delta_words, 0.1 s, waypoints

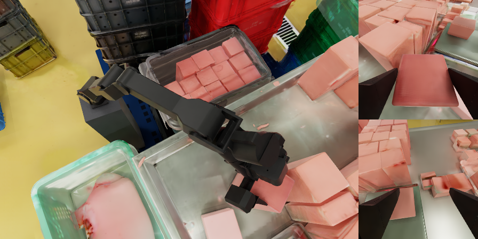R 337 489 -329, 71 64 28, 35 2 -94, 86. L 211 561 35, 68 59 -44, -53 -1 -85, 86. Camera 759, -1 94 33, 100 1 0

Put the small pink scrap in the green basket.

R up 1 tipaway 0 L left 2 down 4 away 3 tipaway 1 tipleft 2 close 1
